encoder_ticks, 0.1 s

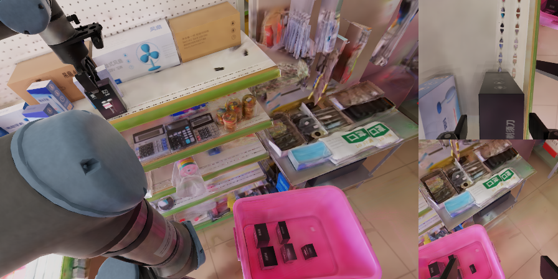R joints -72 -54 -111 -77 81 15, 378 -357 142, 49 -1 -87, 2 -100 2, 88. L joints -44 -90 -81 -99 90 95, 434 555 99, -1 0 -100, -76 -64 0, 69. Camera 71 3 468, 53 31 -79, 31 -94 -16
1234,1437,787,1167,2968,2214,88,1547,1022,1128,919,3075,3134,69

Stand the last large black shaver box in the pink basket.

1234,1437,787,1167,2968,2214,88,1545,1024,1123,923,3076,3133,70
